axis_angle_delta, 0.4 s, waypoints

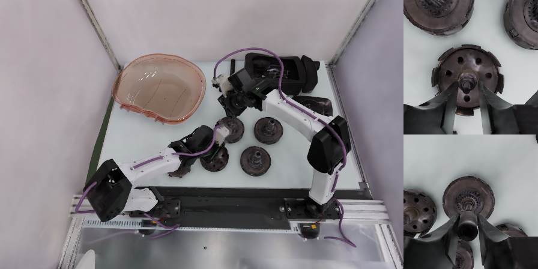R 360 3 158, 39 44 -81, 75 -66 0, 25. L 218 68 86, 47 -51 -72, -74 -67 0, 28. Camera -156 64 950, 46 6 -88, 2 -100 -6

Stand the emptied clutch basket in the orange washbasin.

right position: 0.0 0.0 0.0; gripper: 0.0
left position: 0.3 -0.4 0.1; rotation: -0.77 -0.63 -0.01 0.3; gripper: 2.0
